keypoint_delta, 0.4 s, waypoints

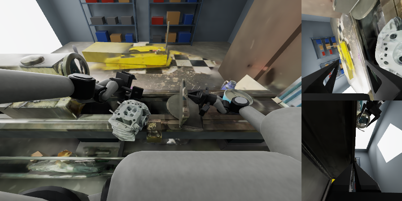R 198 375 411, -93 2 38, -3 -100 -1, 4. L -91 312 403, 42 57 71, -29 82 -49, 70. Base. Camera 518, 0 72 70, 100 0 0

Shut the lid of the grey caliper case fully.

R510517495497469499502478499 L500500500499504498501497502 B500500500
